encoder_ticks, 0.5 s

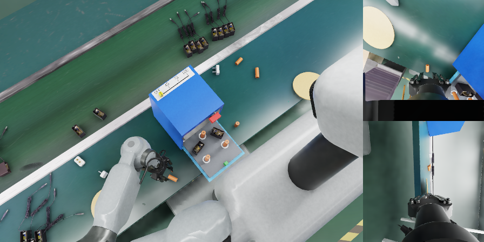R joints -118 47 20 60 -46 13 72, 124 -535 31, 98 0 -21, 21 0 98, 4. L joints 27 -27 40 -112 -161 18 -77, 210 201 70, -30 -16 -94, 47 -88 0, 35. Camera 89 247 1242, 22 -18 -96, -58 -81 1
707,2578,2272,2731,1528,2197,2867,4,2356,1743,2503,775,221,2248,1177,35

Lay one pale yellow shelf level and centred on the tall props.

606,2604,2324,2899,1528,2108,2833,0,2356,1743,2503,775,221,2248,1177,36
